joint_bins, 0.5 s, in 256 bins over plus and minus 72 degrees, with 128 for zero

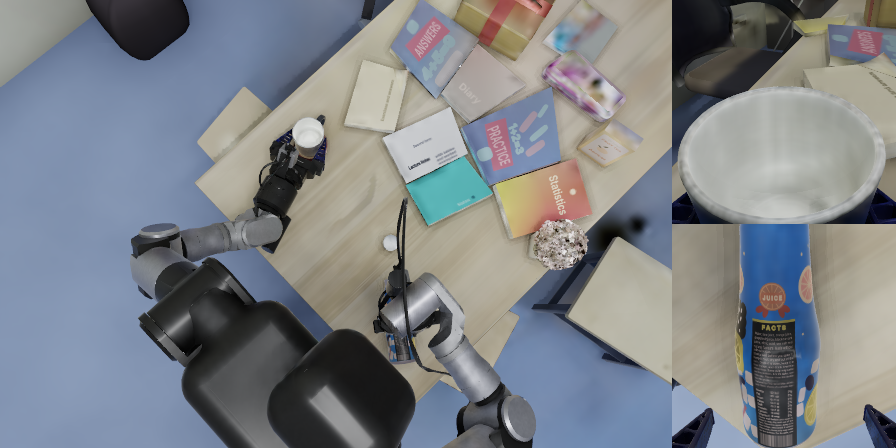R joints -58 -29 64 -110 -59 106 -58, 234 -77 116, -6 -10 -99, 81 -58 1, 85. L joints 5 38 -30 -83 -83 46 -42, 399 421 78, 92 34 -17, 35 -94 1, 77. Camera 154 71 1423, 10 10 -99, 72 -69 0

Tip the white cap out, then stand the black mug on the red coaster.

131 129 147 144 136 103 125 192 124 126 125 138 123 129 120 90
